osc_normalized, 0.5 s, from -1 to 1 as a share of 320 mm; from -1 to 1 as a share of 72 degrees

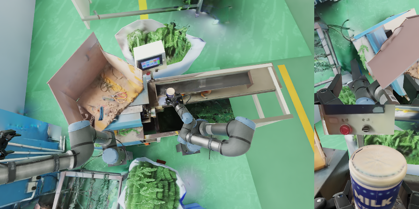R 428 -208 167, 86 22 -47, 26 -97 1, 66. L 124 713 555, 19 -7 -98, 87 -45 20, 87. Camera -48 -25 1447, 30 -4 -95, -14 -99 0

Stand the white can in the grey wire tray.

[0.129, -0.081, 0.046, 0.000, 0.012, -0.085, 0.42, 0.000, 0.000, 0.000, 0.000, 0.000, 0.000, -1.00]
